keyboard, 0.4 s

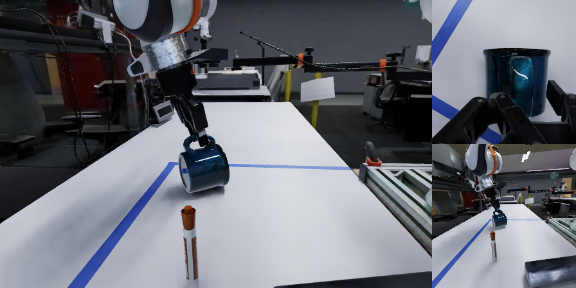R -41 167 593, 29 95 10, 40 -2 -92, 47. Camera 293, -1 29 96, 100 2 0

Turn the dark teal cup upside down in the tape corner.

> s1 i7 l15 x1
